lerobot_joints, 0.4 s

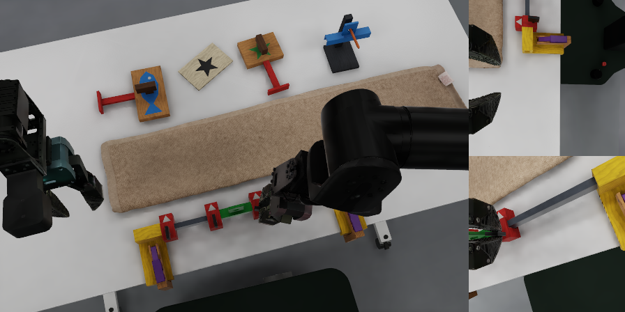R joints -65 -37 80 -115 98 -75 19, 335 -43 58, 10 26 -96, -94 34 0, 6. L joints -84 51 -96 -78 -5 -62 -82, 388 271 142, -24 0 -97, -3 100 0, 41. Camera 170 50 856, 33 -8 -94, -23 -97 0
{"right_j1.pos": -65.0, "right_j2.pos": -37.3, "right_j3.pos": 79.9, "right_j4.pos": -115.1, "right_j5.pos": 97.6, "right_j6.pos": -74.8, "right_j7.pos": 19.2, "right_grip.pos": 7, "left_j1.pos": -84.2, "left_j2.pos": 51.1, "left_j3.pos": -95.9, "left_j4.pos": -77.7, "left_j5.pos": -4.5, "left_j6.pos": -62.1, "left_j7.pos": -81.9, "left_grip.pos": 43}

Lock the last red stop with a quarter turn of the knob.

{"right_j1.pos": -64.0, "right_j2.pos": -37.0, "right_j3.pos": 79.1, "right_j4.pos": -112.2, "right_j5.pos": 85.5, "right_j6.pos": -72.9, "right_j7.pos": 32.4, "right_grip.pos": 0, "left_j1.pos": -84.2, "left_j2.pos": 51.1, "left_j3.pos": -95.9, "left_j4.pos": -77.7, "left_j5.pos": -4.5, "left_j6.pos": -62.1, "left_j7.pos": -81.9, "left_grip.pos": 44}
